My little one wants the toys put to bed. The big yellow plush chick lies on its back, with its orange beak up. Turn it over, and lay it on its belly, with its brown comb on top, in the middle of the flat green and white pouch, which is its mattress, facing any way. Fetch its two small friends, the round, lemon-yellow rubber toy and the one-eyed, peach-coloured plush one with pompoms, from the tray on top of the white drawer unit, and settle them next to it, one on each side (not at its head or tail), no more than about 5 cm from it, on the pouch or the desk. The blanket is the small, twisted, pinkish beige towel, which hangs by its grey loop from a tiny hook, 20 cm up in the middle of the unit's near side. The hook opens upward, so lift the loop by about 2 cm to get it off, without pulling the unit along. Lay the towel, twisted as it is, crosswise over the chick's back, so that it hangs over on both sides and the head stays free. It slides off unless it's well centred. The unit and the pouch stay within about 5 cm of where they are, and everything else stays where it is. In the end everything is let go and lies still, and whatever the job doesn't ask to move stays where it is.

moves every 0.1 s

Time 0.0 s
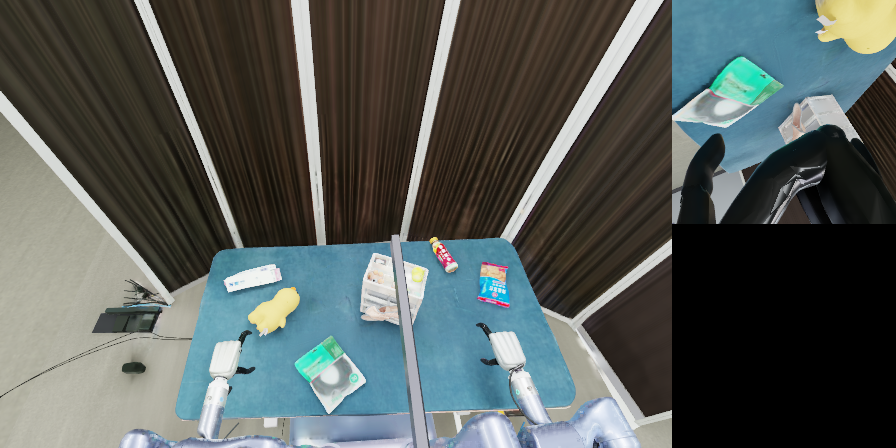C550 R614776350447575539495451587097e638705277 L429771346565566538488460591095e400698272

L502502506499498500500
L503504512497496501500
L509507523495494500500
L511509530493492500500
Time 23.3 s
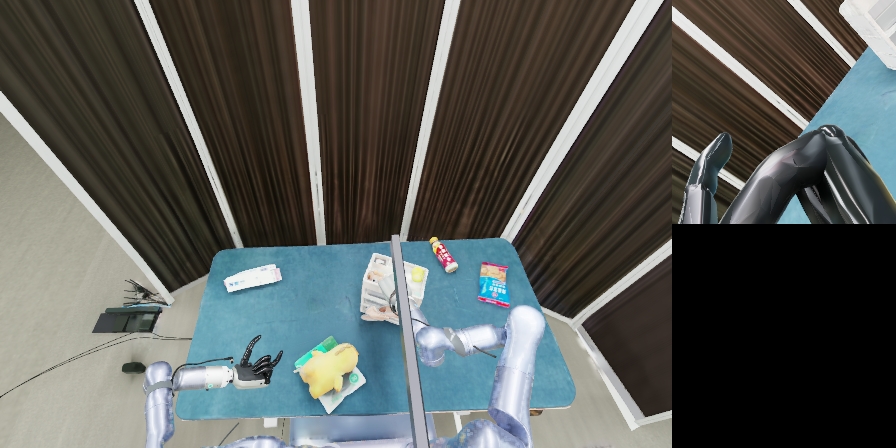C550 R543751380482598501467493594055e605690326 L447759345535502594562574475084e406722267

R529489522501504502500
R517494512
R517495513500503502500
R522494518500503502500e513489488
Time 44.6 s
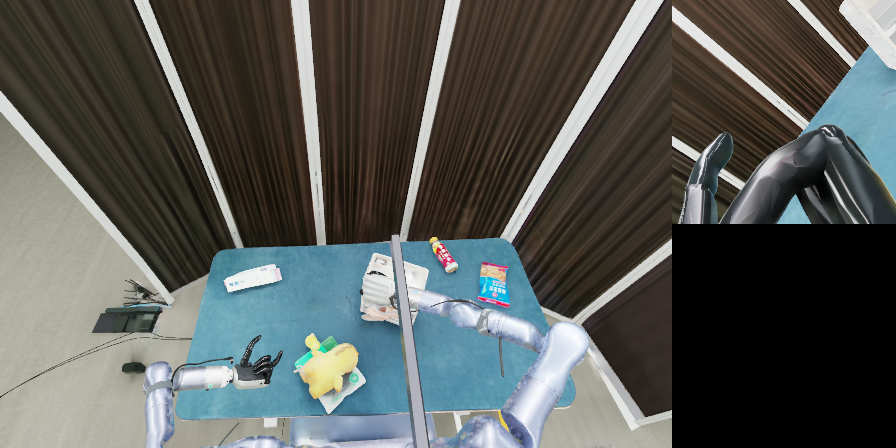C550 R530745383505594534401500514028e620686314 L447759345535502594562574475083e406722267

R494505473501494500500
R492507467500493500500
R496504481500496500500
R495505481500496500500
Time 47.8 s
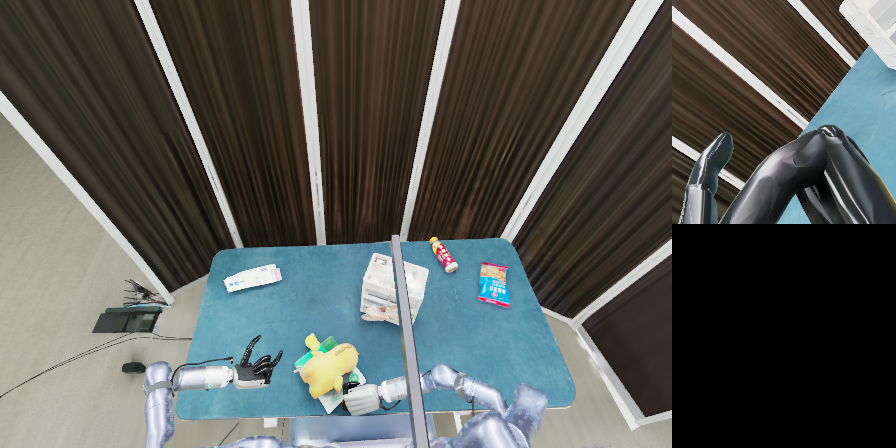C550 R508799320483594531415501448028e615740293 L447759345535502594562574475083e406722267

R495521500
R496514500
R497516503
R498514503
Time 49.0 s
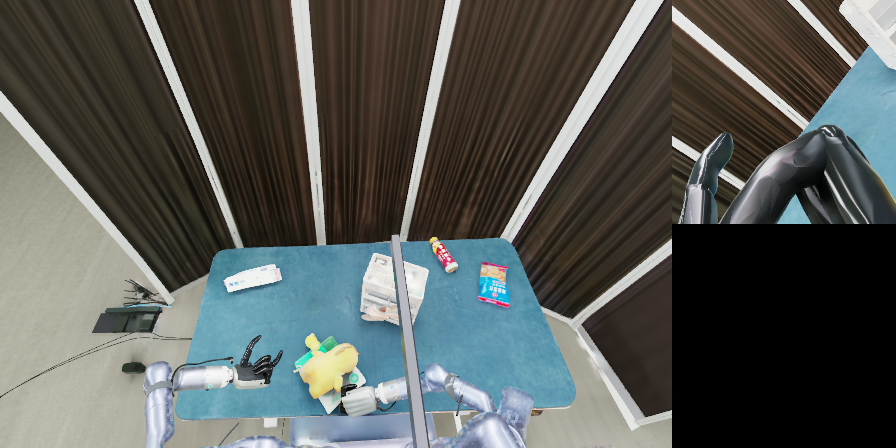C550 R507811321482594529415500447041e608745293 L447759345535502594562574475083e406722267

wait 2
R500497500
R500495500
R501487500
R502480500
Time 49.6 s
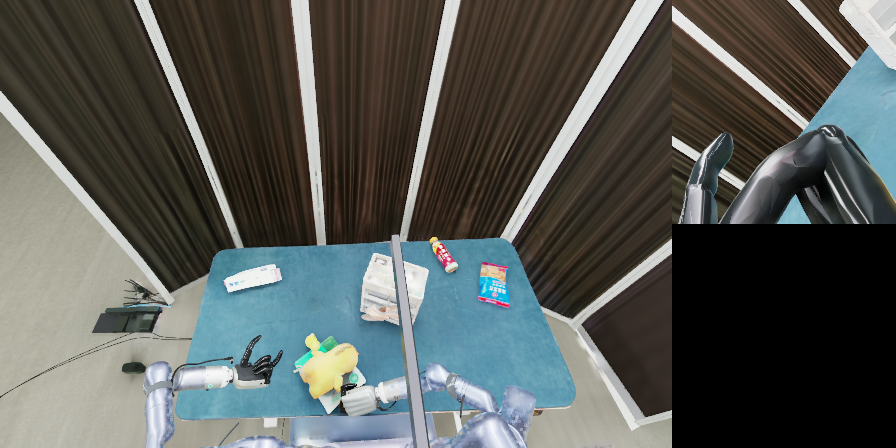C550 R506807320481594528415499447041e610743294 L447759345535502594562574475083e406722267

R502476500e514483512
R502476500e514481513
R502481499
R502487500
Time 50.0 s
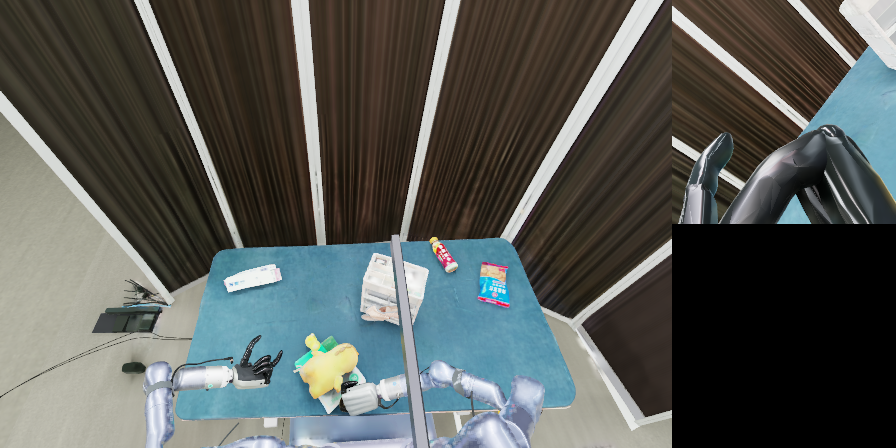C550 R507798320481594529415499447042e614738297 L447759345535502594562574475083e406722267

R501494500
hold
hold
hold
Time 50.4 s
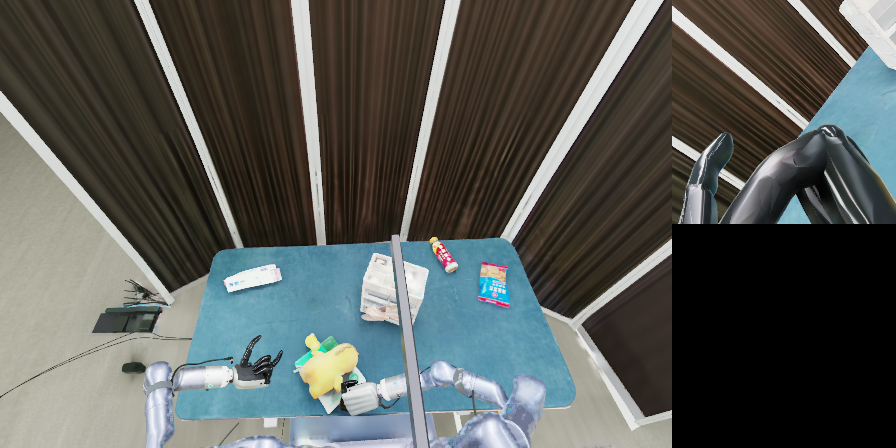C550 R507797320481594529415500447042e615736298 L447759345535502594562574475083e406722267

R505496500500502500540
R509492501500503500540
R520487503500506499529 L506502501
R528483505500508499515 L512504503
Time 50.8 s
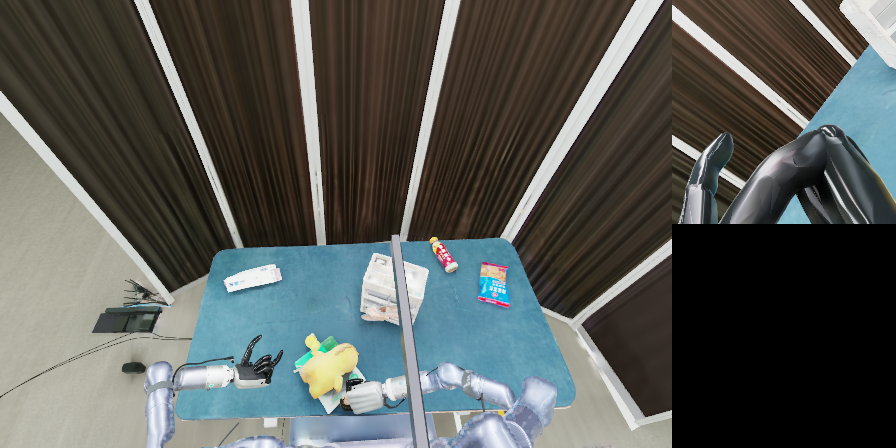C550 R512792321483594530412500452087e620733295 L448760346535502594563574475083e406722267

R523489504500506499507 L511503501
R524491506500506500500 L517505502499500500500
R530489507500507501500 L526507505
R534489507500508500500 L531507505500500499500
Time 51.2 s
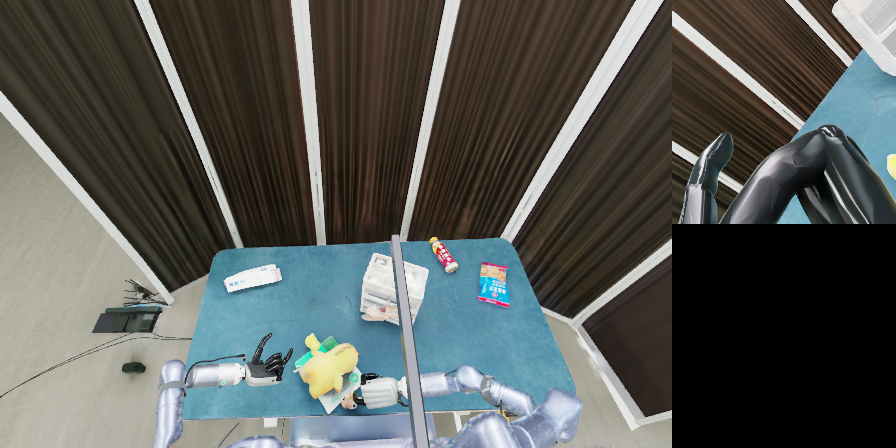C550 R522788323486594532409500459089e627729288 L455762347534503594563574475083e407725267

R533491506500507500500 L532508505
R533493506500507500500 L534509505499500499500
R534494506499507500500 L536509506
R522495504499504500500 L525505504
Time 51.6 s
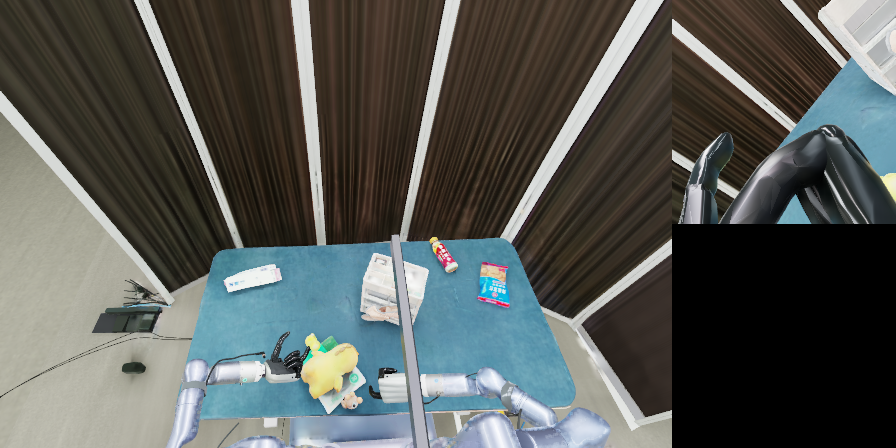C550 R536785326489594533405500468089e632724276 L469766350533504594564572474083e411731267

R523497505499504500500 L525504503500500500500
R529496507500505500500 L531507505
R535497508500506499500 L538507504500500499500
R523498504500504500500 L525505503
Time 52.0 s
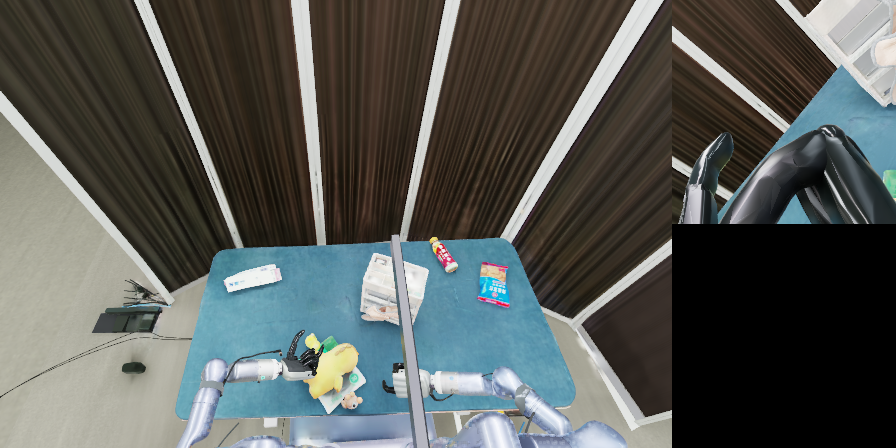C550 R547783329491594534403500474089e634720269 L480769352532506595565572474083e414735268

R523498504499504500500 L526504503
R529497506499504500500 L532506505
R534498509500505500500 L538506504500501499500
R522498505500504500500 L525504503
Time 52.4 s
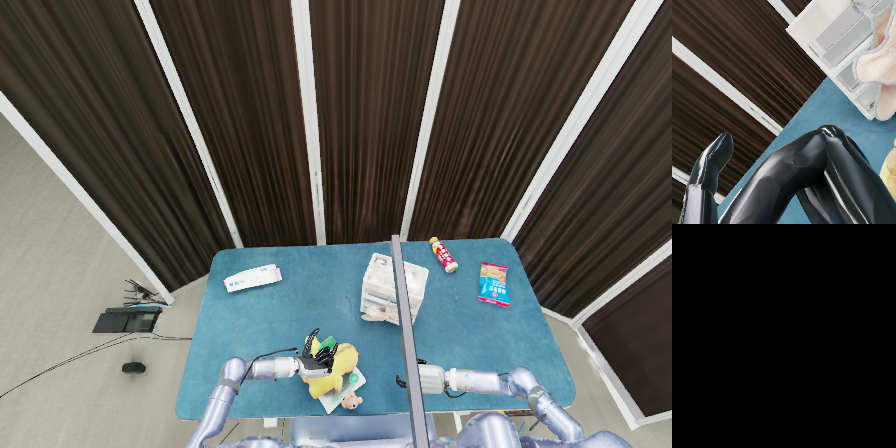C550 R558783331493594534402500480089e635718265 L491772355531506595565571474083e418739271

R522498504500504500500 L525504503
R529497506500504500500 L532506504500499499500
R535498508500506500500 L538506504
R522498505500504501500 L526503503
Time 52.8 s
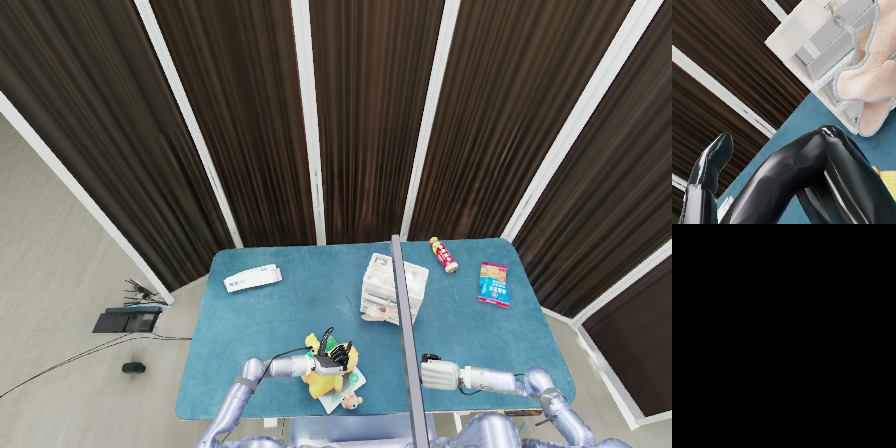C550 R568782334495594534401501485089e635717262 L502775357530507595566571474083e422742274

R522498504499503500500 L525504504
R528496506500504500500 L531507505499500500500
R534497508500506500500 L536509505e510503519
R522498504500504500500 L523507505e503498515
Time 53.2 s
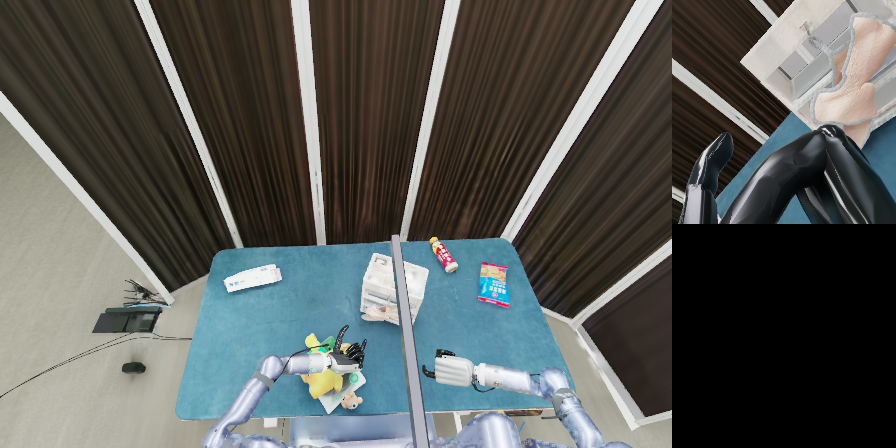C550 R579781336497594534400500491089e635715261 L514777359530507595566570474083e426745280

R522497505500503500500 L521509506499499500500
R529496506500504501500 L527512509
R534495509501506500500 L534512508499499499500
R520496505500503500500 L522508505e507498517
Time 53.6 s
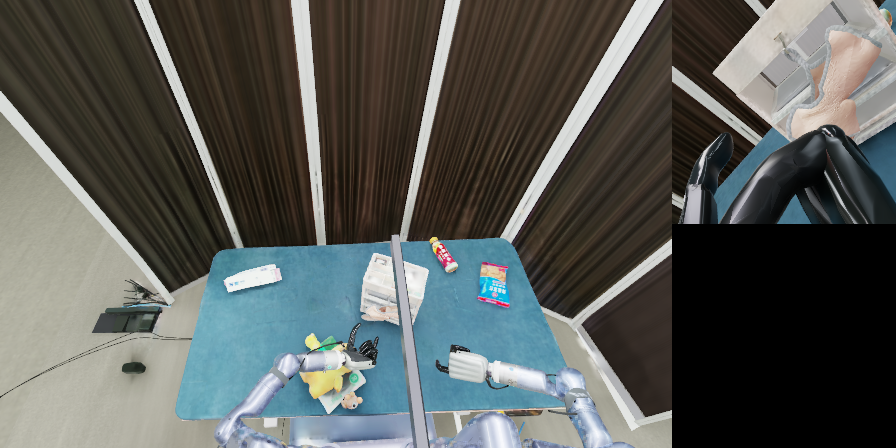C550 R591780339500594534400500498089e636714261 L526781362529508595567569474083e433746287

R518497504500503500500 L521510507e507495520
R522496505500503500500 L524515513499499500500
R525495506500504500500 L530514512498499499500
R515496505 L521509507
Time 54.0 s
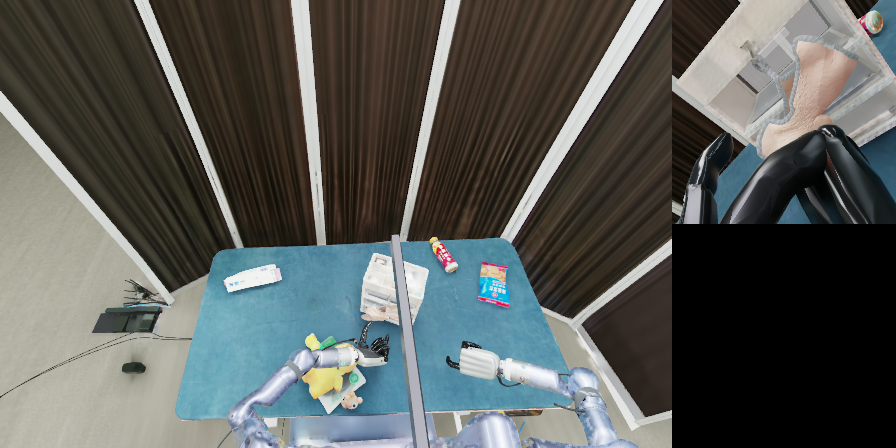C550 R599779341501594534400500503089e636713262 L535786366528509595568568473083e439746294

R509497503501502500500 L515508509e511496516
R507497502 L513511512499499500500e511494518
R507498502 L512510510
R506499502 L511508507
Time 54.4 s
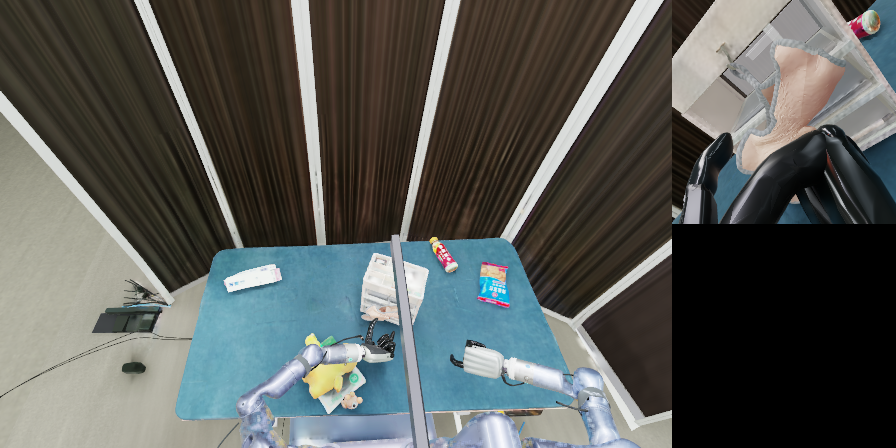C550 R602778342502594534400500504089e636713263 L541789370528510596568568473083e444745300

R504498502500501500500 L509507506499499499500
R503498501 L506506505
R502498501 L505505504e503493511
L504504505e502492512
